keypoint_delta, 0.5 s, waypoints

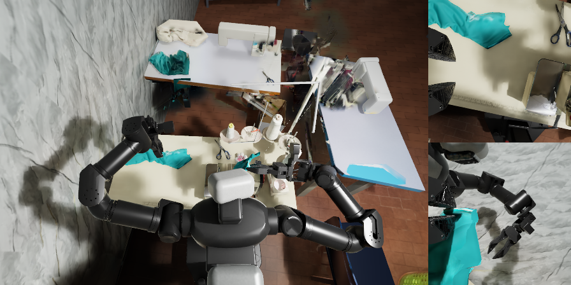R 141 913 356, -100 -9 3, -5 77 63, 9. L -288 1033 489, 16 98 -10, 15 -13 -98, 29. Camera 1408, -1 88 47, 100 1 0

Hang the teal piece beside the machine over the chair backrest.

R657472441509571582525560563 L399650550484506513489498523
